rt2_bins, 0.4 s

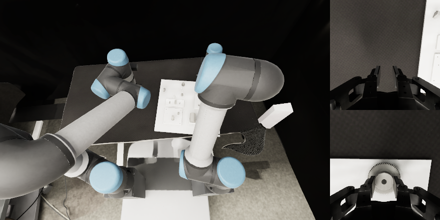R 577 -264 39, 0 0 -100, -13 -99 0, 31. L 429 179 181, 9 0 -100, -9 -100 0, 23. Camera -96 3 949, 47 0 -88, -4 -100 -2

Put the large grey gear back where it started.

0 128 128 128 128 128 128 126 128 128 128 128 128 128 187
